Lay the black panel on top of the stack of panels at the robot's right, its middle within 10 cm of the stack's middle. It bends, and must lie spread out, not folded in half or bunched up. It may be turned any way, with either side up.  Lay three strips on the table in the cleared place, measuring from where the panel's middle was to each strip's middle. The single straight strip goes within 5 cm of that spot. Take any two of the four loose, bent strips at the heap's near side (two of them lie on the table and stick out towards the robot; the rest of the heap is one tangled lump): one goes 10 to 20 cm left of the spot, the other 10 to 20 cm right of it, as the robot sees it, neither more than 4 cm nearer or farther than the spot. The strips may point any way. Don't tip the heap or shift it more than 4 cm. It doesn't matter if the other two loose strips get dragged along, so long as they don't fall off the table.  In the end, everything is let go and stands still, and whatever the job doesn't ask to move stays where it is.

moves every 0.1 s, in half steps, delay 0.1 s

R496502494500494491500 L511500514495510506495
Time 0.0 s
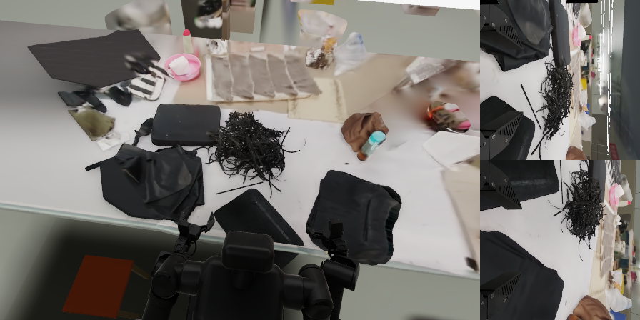C556 R604804370488559580599498516108e585790245 L463807385525527593597499474108e426782243

R493504487500486482500 L522500527490520511495
R487510476501478471488 L535486551488532516487e418532607
R484512470501474462488 L543488562481540520489e405536651
R481520462498472459482e549414419 L545476571483544525483
R477518462498468459487e553406428 L544478573483546525487
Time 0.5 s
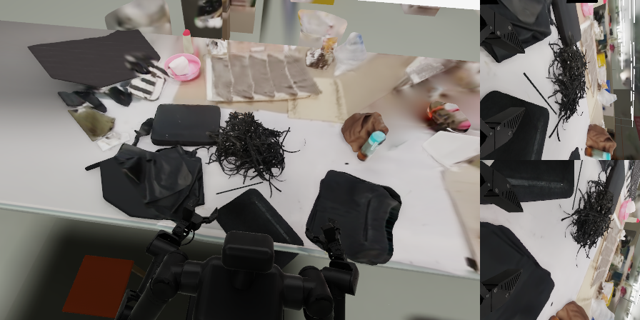C556 R602804366490559580589470533095e591778232 L473809395546548574584505445093e410786272

R476522459496468458484 L545482576484546523482
R481520462499470457489 L543486575481544524487
R478520460498468459484 L546488574480544526483
R480522459498468459489 L545486576481544524488
R478520455500470460485 L541490570481542524484
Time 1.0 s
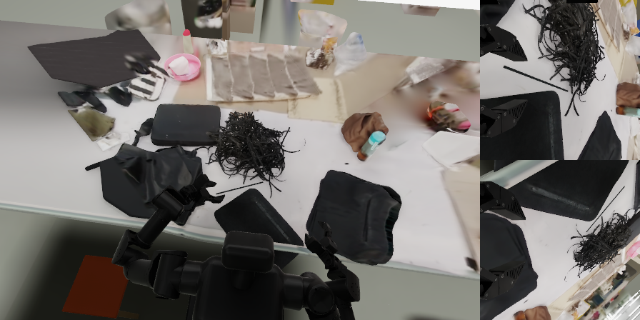C556 R597806358491562578561441553076e599759220 L485808410558569543555505417072e401778317

R473522451503470459490 L537494565482538522489
R463526439506468461487 L531494551487528518489
R457532429509468464491 L522496538491518513494
R448540412513468469492e462424463 L510498521495510506500
R438542400517468475500e456432467 L502498510
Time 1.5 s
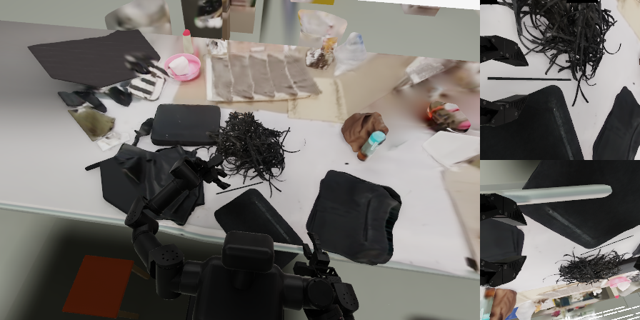C556 R588810346491556582518419556058e600740212 L493807422555582517530500405056e410762345

R439550394520474483500
R438552396522474487500
R447564404529474492500
R457572416534472499500e518552513
R476578441534476503500e534584530
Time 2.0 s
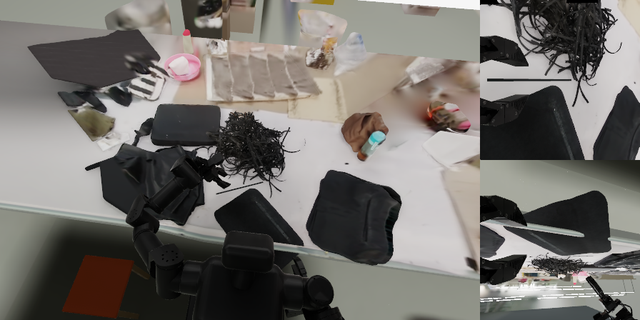C556 R572822320472530591492405529055e593737209 L493807422555582516530499404055e411761346

R490578462532478507500
R496560480526484506500
R498544490518488504500
R497522496507494504500
R500510500
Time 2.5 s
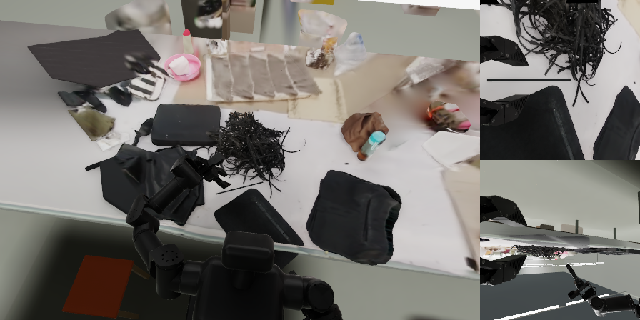C556 R571834313460510591494401508055e598753216 L493807422555582516529499404055e411761346

hold
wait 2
R489504521
R480506544
R473502563
R471504568
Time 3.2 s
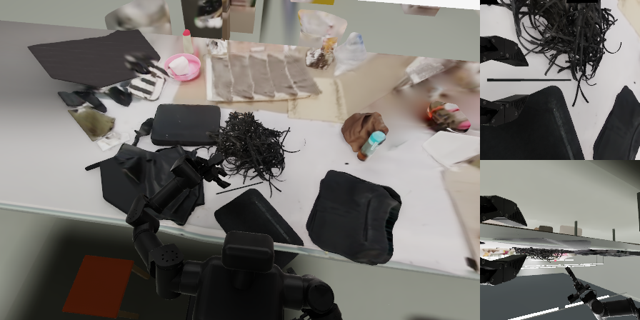C556 R568836319459512591493401510055e598757218 L493807422555582516529499404055e411761346

R472500560
R478498549
R488498528502500501460
R495496511502500501460
R498498504502500501460
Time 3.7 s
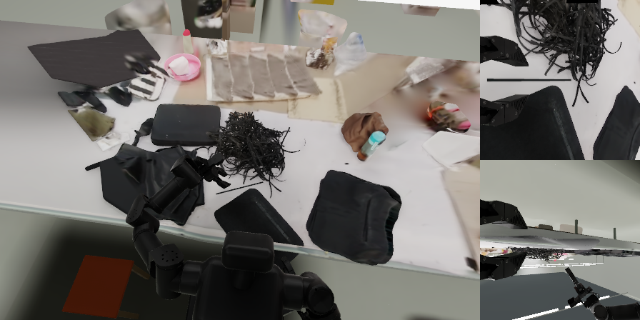C556 R563837330459511591494401509036e597763221 L493807422555582516529499404055e411761346

R499500502502500501474
R499500502500500500487
R497500501500500500492
R500498500500500500492
R500500500500500500492
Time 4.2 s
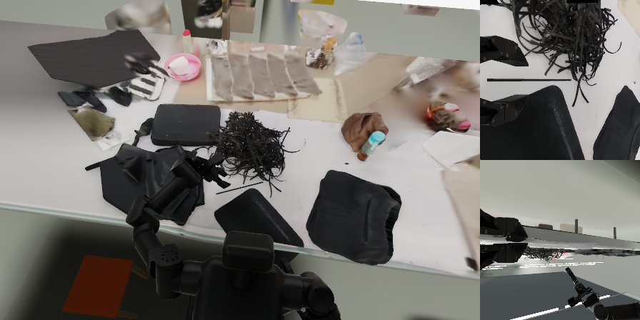C556 R563837330459510591494401508009e597763220 L493807422555582516529499404055e411761346

R496470504504500502492
R493438510507500504492
R488398514510500507492
R486370520513500511492
R483354521514500512492
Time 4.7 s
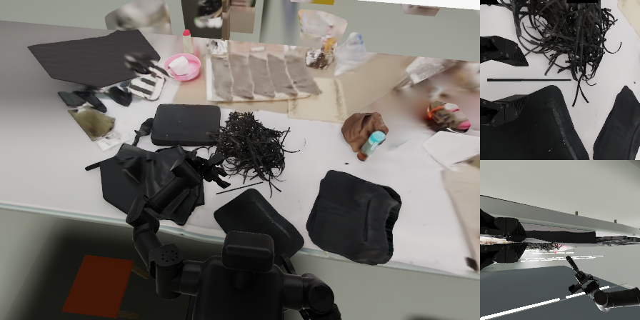C556 R561818334459501591500400501009e598756217 L493807422555582516529499404055e411761346

R481350520515500510492
R481348520516500512492e518442487
R482348522516500512492e518446491
R480350522515498510492
R482348522515500510492
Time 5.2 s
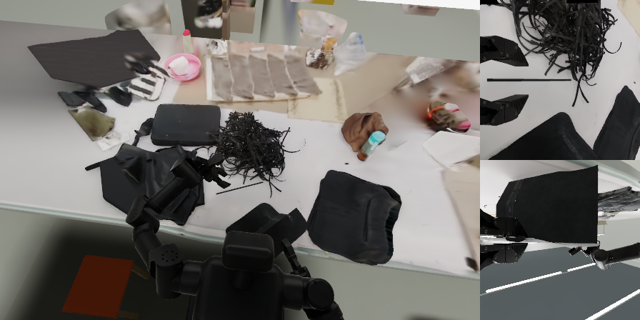C556 R556782339460485590509401488009e600745214 L493807422555582516529499404055e411761346

R496350531514502512492
R509350540516504512492
R540370555514510507492
R566388569511516505492
R594422580506520501492
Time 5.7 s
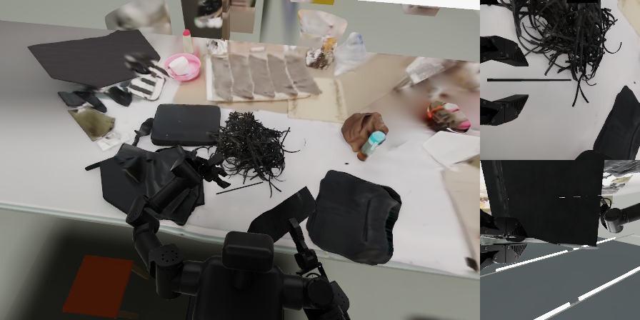C556 R561747350468472590518404477009e603741214 L493807422555582516529499404055e411761346

R610448584505520498492
R623472585502522496492e538566550
R625484585500524496492e535564555
R630486585502524496492
R629488586499524497492
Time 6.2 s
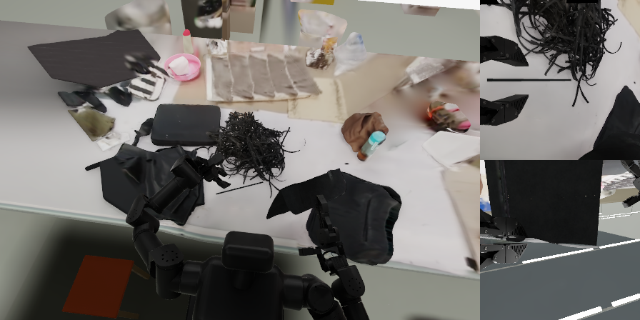C556 R592739372486472595513404474009e612753226 L493807422555582516529499404055e411761346

R629490586499524497492
R627488585499522497492
R629490586497524496492
R630490585497524496492
R627492585498522499492
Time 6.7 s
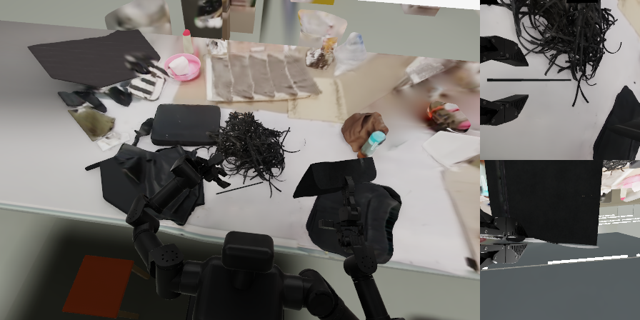C556 R625739394507476597506403475009e626757245 L493807422555582516529499404055e411761346

R629492586498524499492
R629490586496524498492
R626490587497524496492
R624504561495524497492e527468576
R620522537490524497492e515476555
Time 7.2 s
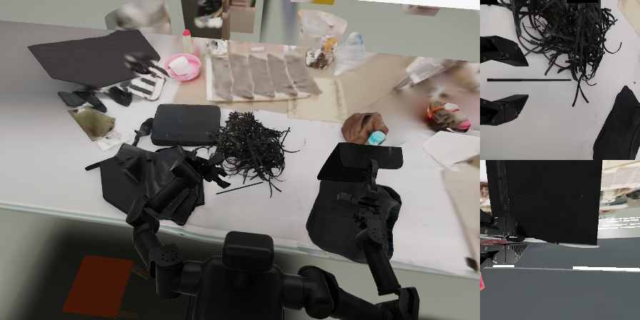C556 R659739415527479594500402478009e636752265 L493807422555582516529499404055e411761346

R568550467488514501492
R512566408487504500492
R493590378485502504492
R492586377485502504492
R491590384486502502492
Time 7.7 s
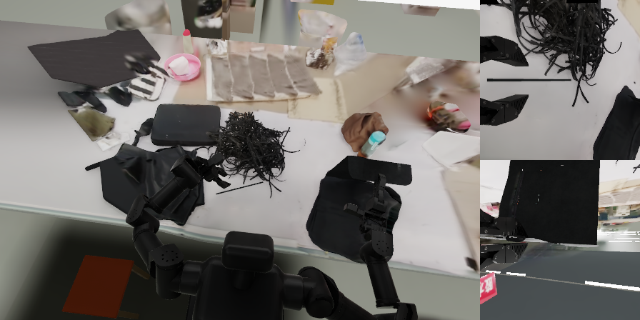C556 R668754400535490593499401490009e631756255 L493807422555582516529499404055e411761346

R491598388484502501492
R490606394483502503492
R490608399486500502492
R491612402486500502492
R493618401483502503492
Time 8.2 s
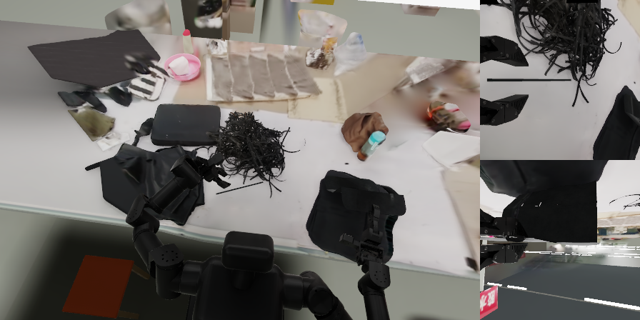C556 R665779374535502594500400502009e619756233 L493807422555582516529499404055e411761346

R491616402483502503492
R491616402483502503492
R492612409483502503492
R491608415483502503492
R492598422483500503492
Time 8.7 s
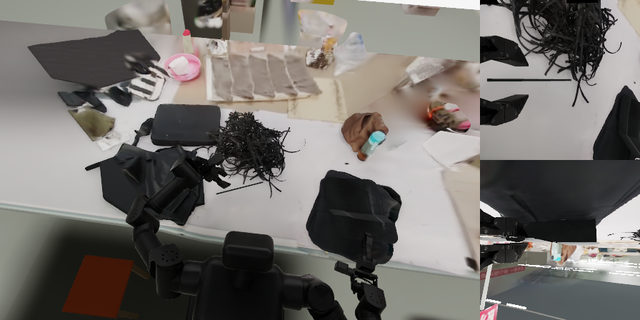C556 R662807350535515592502401515009e611752223 L493807422555582516529499404055e411761346

R493592425482500505492
R494566439486500502492
R494546450488500501492e487494487
R498522472493502501492e488498492
R502508487
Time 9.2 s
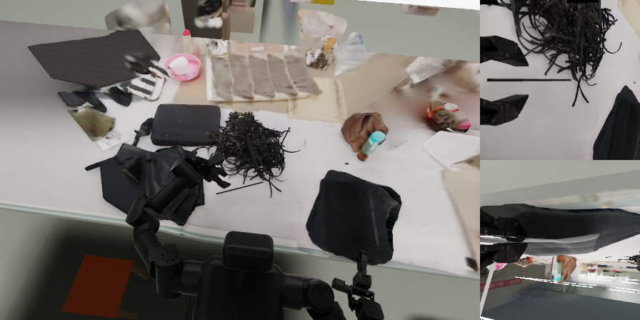C556 R660824335535526590503404527009e608750220 L493807422555582516529499404055e411761346

hold
hold
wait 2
R503502499500500500518
R502502501500500500518
R501500503500500500515
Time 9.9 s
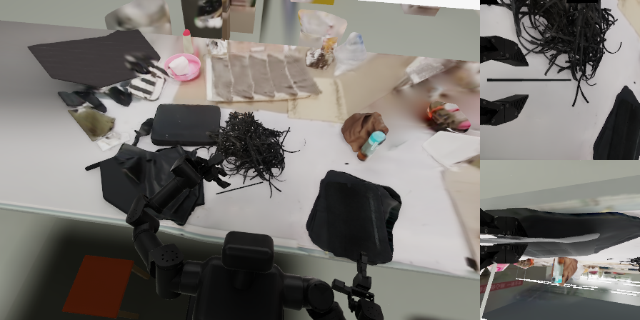C556 R660824334535527590504404527016e608750220 L493807422555582516529499404055e411761346

R498500504500500500506
R497496483
R495494462
R493496438
R490494430
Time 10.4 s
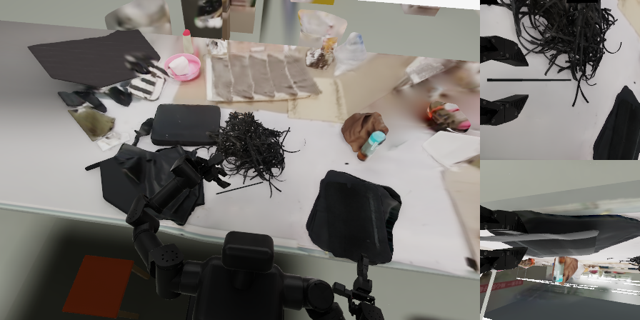C556 R659823330535526590504404527026e606747218 L493807422555582516529499404055e411761346

R494496441
R495498455
R498498477
R501502489
hold
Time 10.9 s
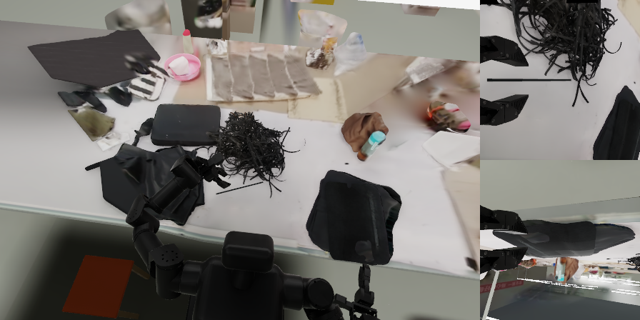C556 R658822319535527590504404527026e603742214 L493807422555582516529499404055e411761346

hold
hold
R498490513499502511500
R497482528497506523500
R494464548497512537500
